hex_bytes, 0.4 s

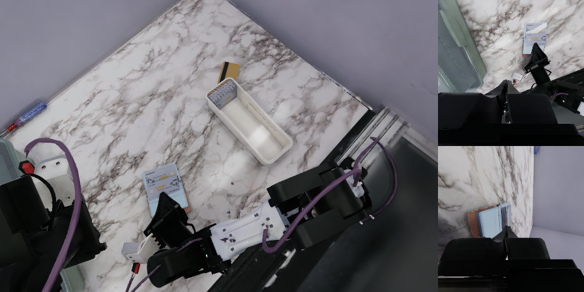R -145 707 87, -68 41 61, -15 -89 43, 0. L -227 508 4, -14 91 39, 95 1 32, 0. Camera 752, 0 95 31, 100 0 0

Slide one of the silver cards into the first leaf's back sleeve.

7E779682F800800800FFF800800800800800800FF5
